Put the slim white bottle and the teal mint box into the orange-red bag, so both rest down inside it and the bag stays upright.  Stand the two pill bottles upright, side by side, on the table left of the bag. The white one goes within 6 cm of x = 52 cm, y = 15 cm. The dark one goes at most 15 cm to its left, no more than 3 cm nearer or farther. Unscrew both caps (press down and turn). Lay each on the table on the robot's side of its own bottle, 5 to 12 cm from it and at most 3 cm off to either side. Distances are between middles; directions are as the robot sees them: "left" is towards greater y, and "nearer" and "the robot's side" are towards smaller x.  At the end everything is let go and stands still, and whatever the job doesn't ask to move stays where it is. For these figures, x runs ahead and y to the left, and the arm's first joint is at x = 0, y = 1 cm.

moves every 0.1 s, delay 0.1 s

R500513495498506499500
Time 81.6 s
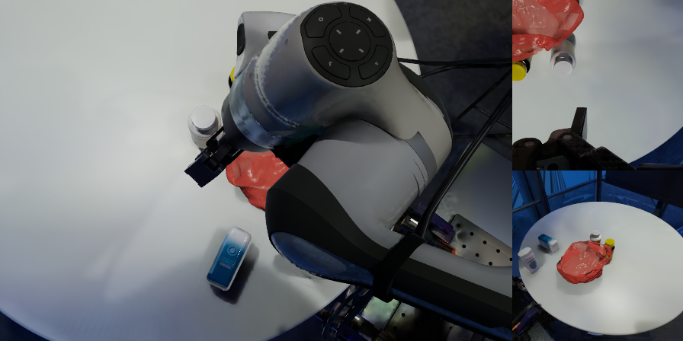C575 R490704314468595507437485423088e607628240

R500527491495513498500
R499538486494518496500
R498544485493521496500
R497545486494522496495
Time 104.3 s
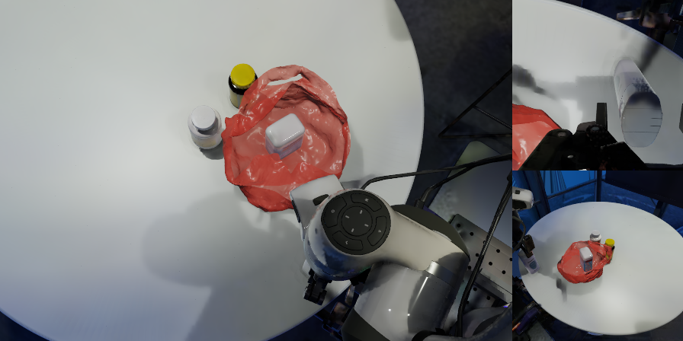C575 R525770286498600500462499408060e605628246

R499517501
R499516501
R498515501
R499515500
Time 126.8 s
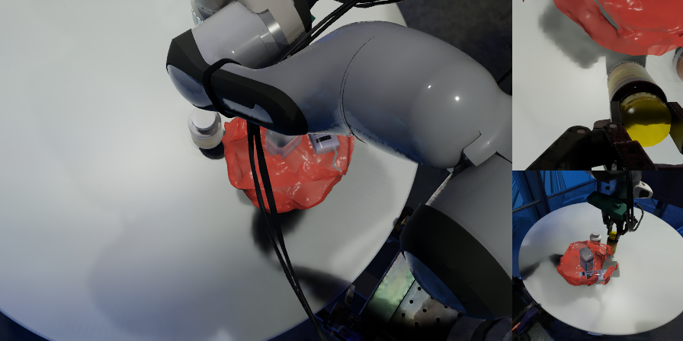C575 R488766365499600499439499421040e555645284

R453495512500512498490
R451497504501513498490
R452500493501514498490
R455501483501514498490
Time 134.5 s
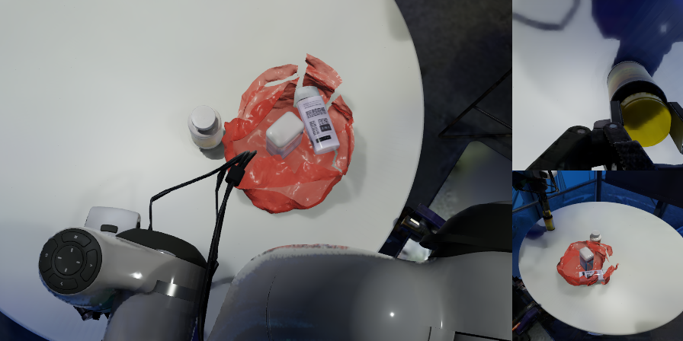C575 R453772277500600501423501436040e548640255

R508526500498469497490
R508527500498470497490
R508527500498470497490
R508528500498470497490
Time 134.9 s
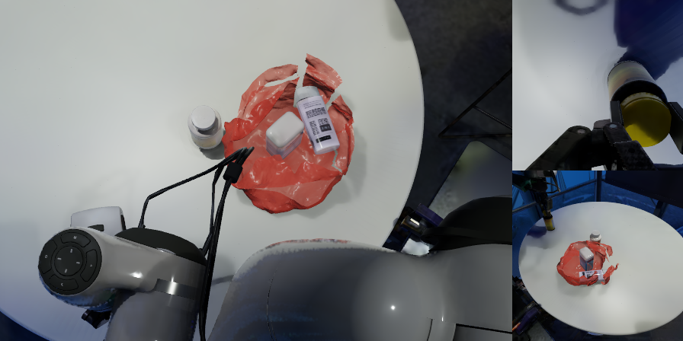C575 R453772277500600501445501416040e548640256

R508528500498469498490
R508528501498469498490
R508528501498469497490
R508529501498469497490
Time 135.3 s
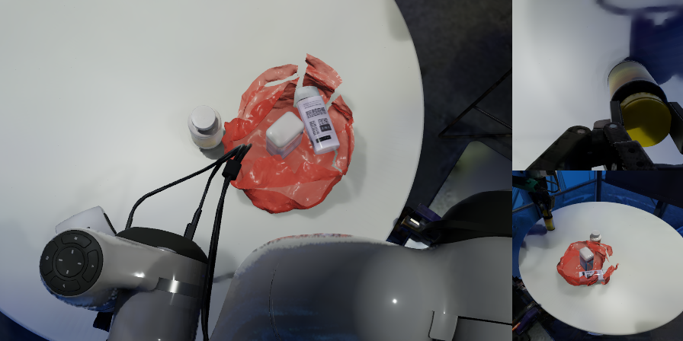C575 R453772277500600502472501404040e549640257

R508529500498469497490
R508529500497470497490
R508530500497470497490
R508530500497469497490
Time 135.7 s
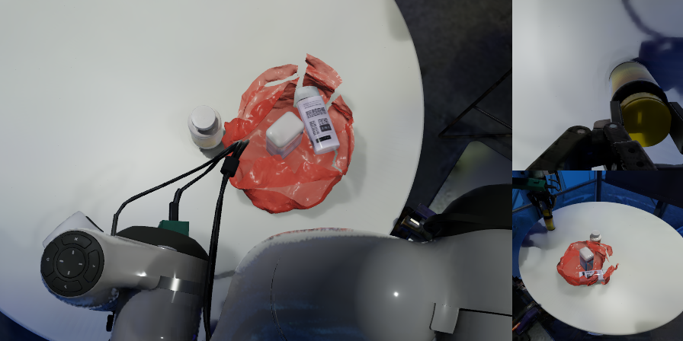C575 R453772277499600502501502400040e549640259

R508529501498469497490
R509529501498478497490
R509529501498486496490
R509529501497492496490
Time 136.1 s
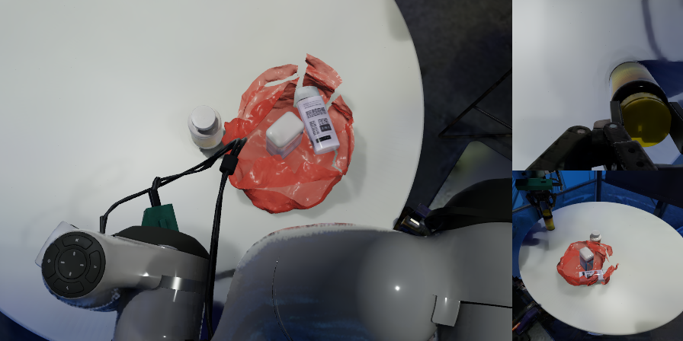C575 R452772277499600502526502403040e549640260

R509530501497495496490
R500500500500500500490
hold
hold
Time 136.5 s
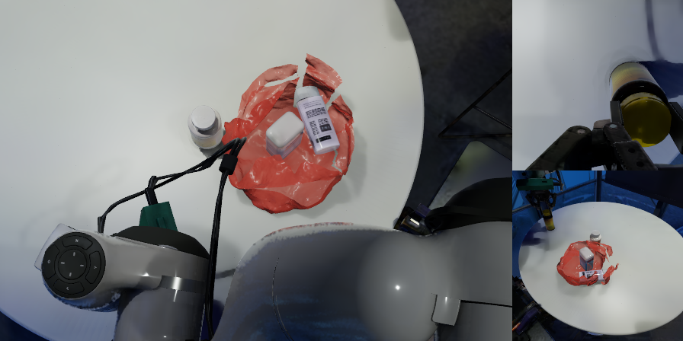C575 R452772277499600502529502404040e549640260

hold
hold
hold
hold
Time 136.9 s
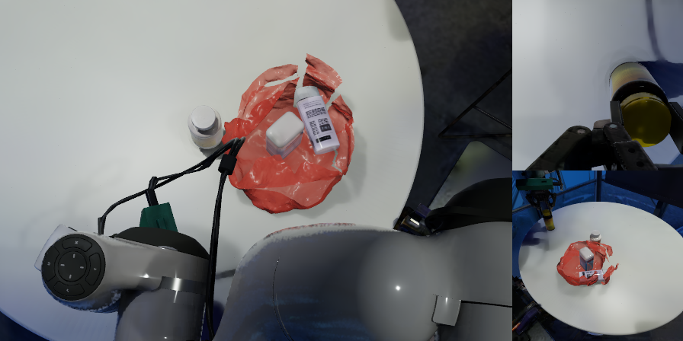C575 R453772277499600503529503404040e550640260

hold
hold
hold
hold
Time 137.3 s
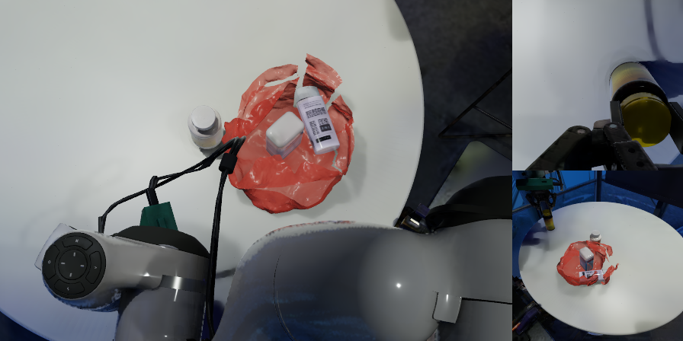C575 R453772277499600502528502404040e550640260

hold
R500492500
R500483500
R504472497499505500490
R509463494498511499490
R513468491498513499490
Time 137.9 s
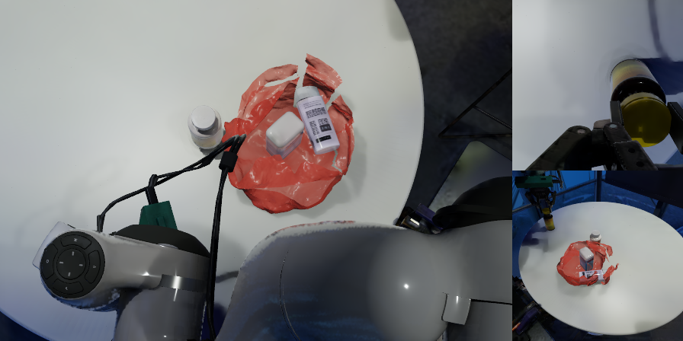C575 R453767277499600503525503403040e552638259

R515478488497512499490
R516488487497509499490
R515496487497507499490
R513498488497507499490
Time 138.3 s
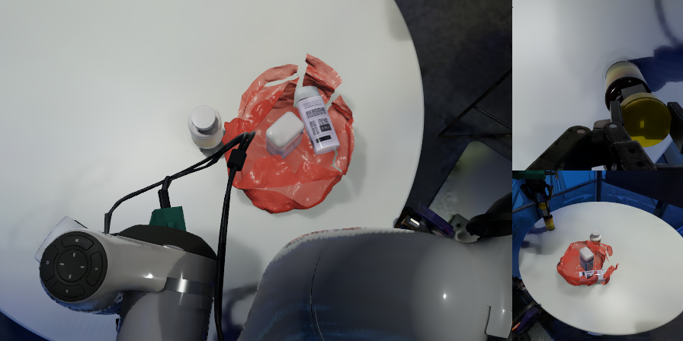C575 R455762276499600503516503401040e557635258

R512497488497506499490
R510496488497506499490
R508495489497505500490
R506496490497504500490
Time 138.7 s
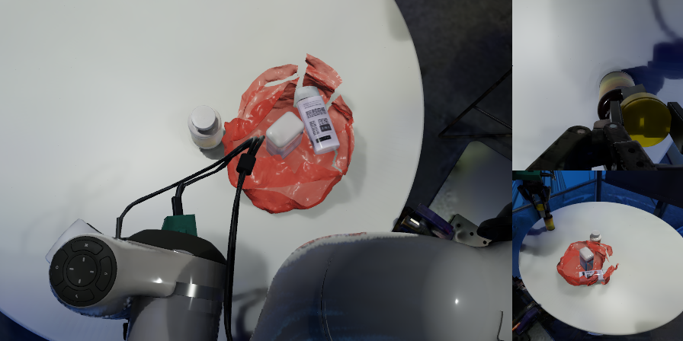C575 R459762274500600502511502401040e559635257

R504496492497503500490
R502497493497502500490
R501497493
R500497494
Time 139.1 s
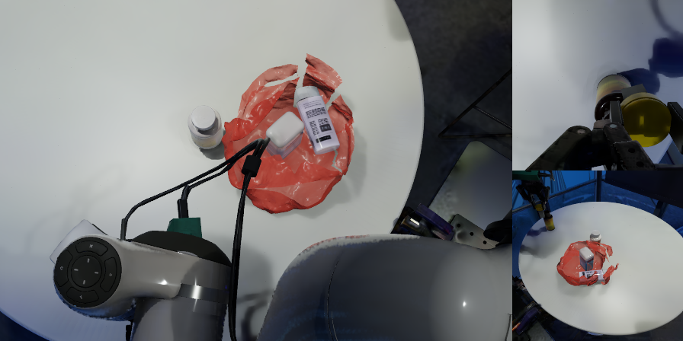C575 R460762274500600502509502400040e560634256

R501497495
R501498496
R501499498
hold
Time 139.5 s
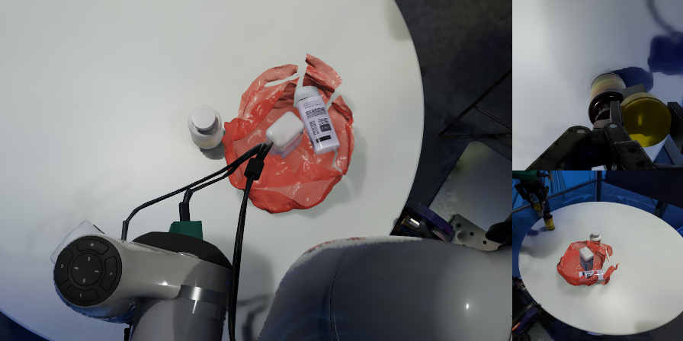C575 R460761272500600499508500400040e560634256

hold
R500500502
hold
hold
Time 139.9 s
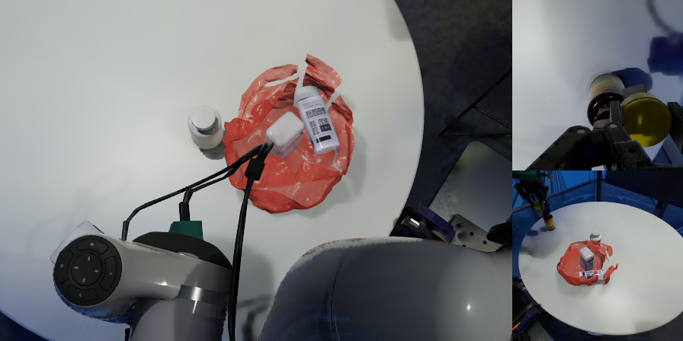C575 R460761272500600499508499400040e560634256

hold
hold
R509504493500505500490
R519507486500511500490
R524517483501516500490
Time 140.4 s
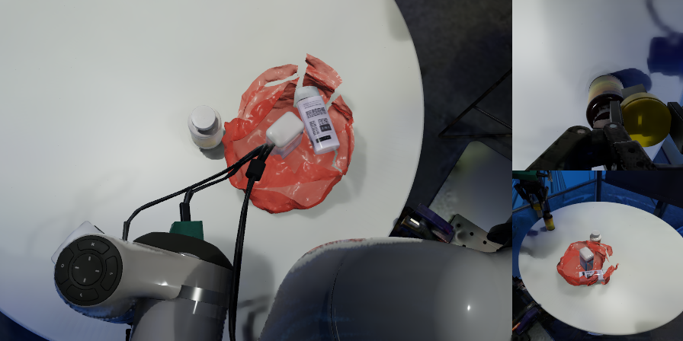C575 R461761271501600499507499400040e560634256

R524524483501518501490
R518532487502519502490
R513537491501519502490
R507541496501520502490
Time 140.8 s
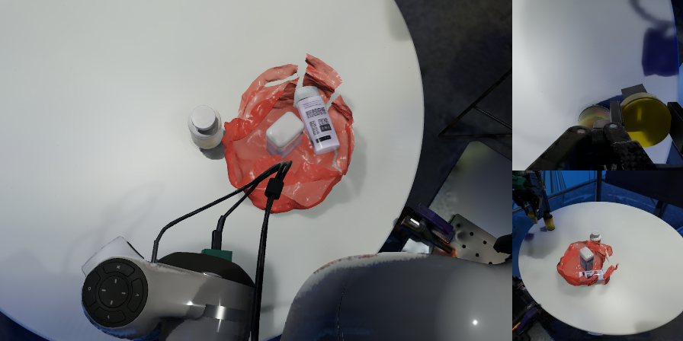C575 R468768266502600499491499400040e561633254

R501544498501520502490
R496546500501517502490
R494545500501514502490
R492538500501510502490
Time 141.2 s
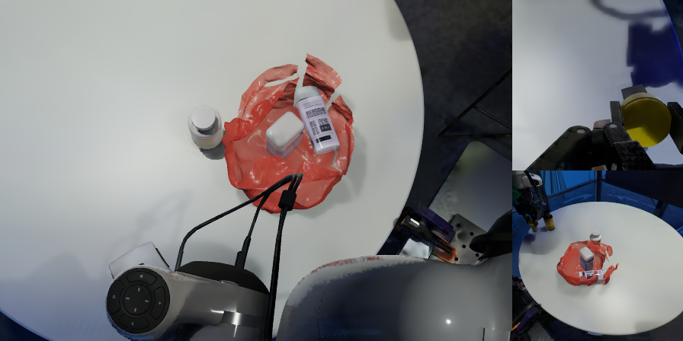C575 R471779265501600499474499403040e557635255

R492533501501506501490
R492527501502504501490
R491523501502502502490
R490521501502502502490
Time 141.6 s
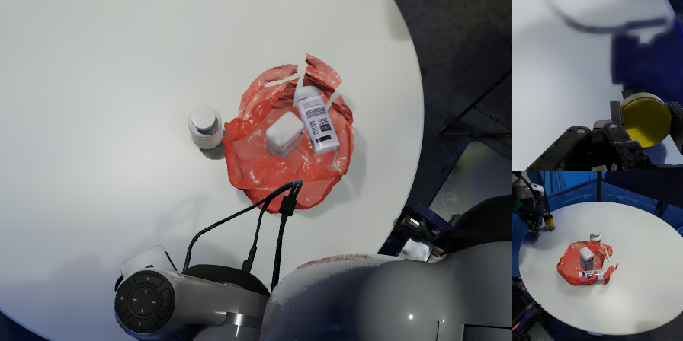C575 R472787265502600498469499405040e551638256

R490519501
R490515502
R490515502
R489515502
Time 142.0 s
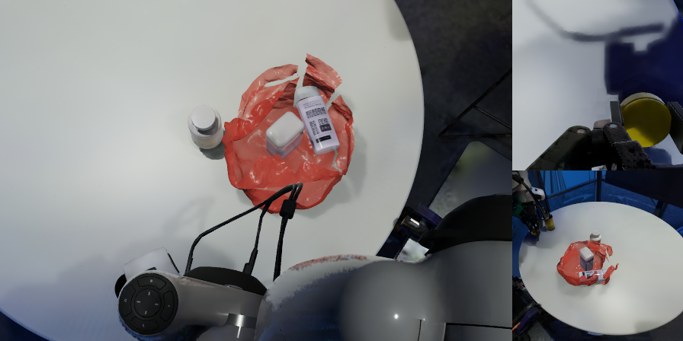C575 R472790265501600499468499405040e549640256

R489516501
R489515501
R489513501
R489511501
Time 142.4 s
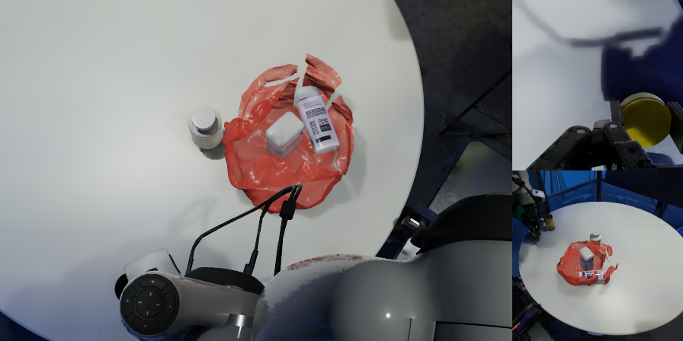C575 R472793265501600499468499405040e548641257

R489509502
R489508502
R490507502502501502516
R490507501501500502516
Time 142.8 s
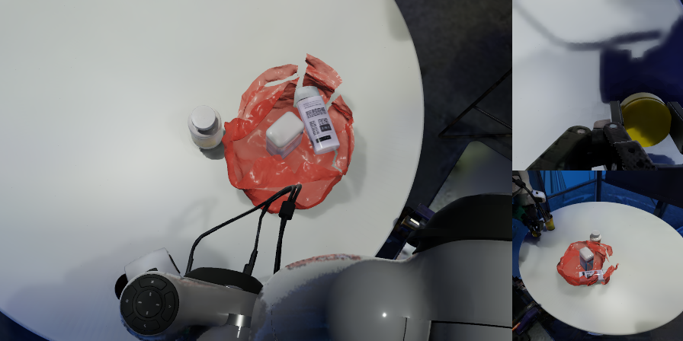C575 R472793265501600499468499405040e547641257

R492507500501500501516
R494506500500500500510
R496503500
R498501499
